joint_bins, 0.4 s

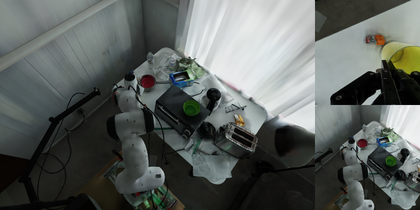R joints 53 27 0 -113 2 146 73, 379 525 82, 4 11 -99, 35 93 12, 5. Camera 40 -86 1268, 32 32 -89, 70 -72 0

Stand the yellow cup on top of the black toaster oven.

128 123 127 128 128 123 128 0
